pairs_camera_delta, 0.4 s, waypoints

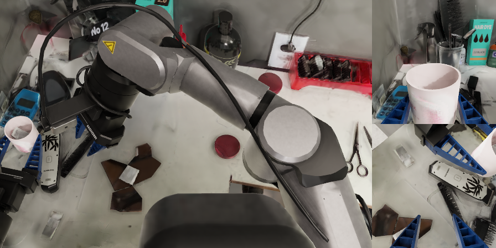R -192 36 824, -44 60 67, -58 -76 30, 40. L -317 29 841, 20 -85 49, 98 18 -9, 53. Camera 857, 1 -49 -87

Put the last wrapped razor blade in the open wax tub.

R: position x=+30 y=+27 z=+23 rotation rx=+7.5 ry=+2.6 rz=-15.0 grip=+1 | L: position x=+0 y=+0 z=+0 grip=-41
